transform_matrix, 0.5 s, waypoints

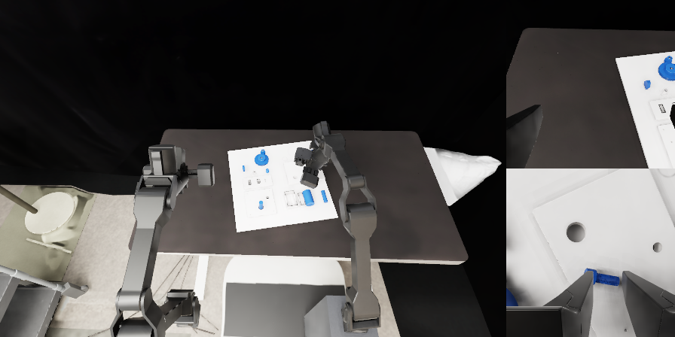R 514 -146 60, 21 25 -94, 95 -29 14, 19. L 353 252 299, 78 0 -62, 2 -100 1, 86. Camera -95 24 945, 57 4 -82, 3 -100 -3
right matrix: 0.236 0.948 0.211 0.514 0.925 -0.286 0.250 -0.146 0.297 0.136 -0.945 0.060; gripper: 0.019
left matrix: 0.623 0.015 0.782 0.353 0.019 -1.000 0.005 0.252 0.782 0.012 -0.623 0.299; gripper: 0.086

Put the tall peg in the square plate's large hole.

right matrix: -0.521 0.774 0.360 0.511 0.811 0.581 -0.075 -0.144 -0.267 0.253 -0.930 0.070; gripper: 0.025
left matrix: 0.622 0.015 0.783 0.353 0.017 -1.000 0.005 0.252 0.783 0.010 -0.622 0.299
